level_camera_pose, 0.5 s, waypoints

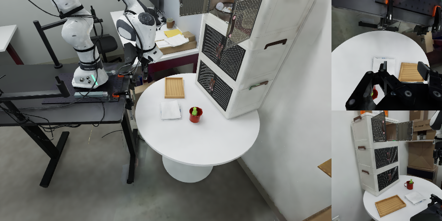R -125 598 855, -13 96 24, -14 -25 96, 68. Camera 985, -1 73 69, 100 1 0
R469650464487596524486475596068

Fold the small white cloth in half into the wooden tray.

R481668457490595531489468594063
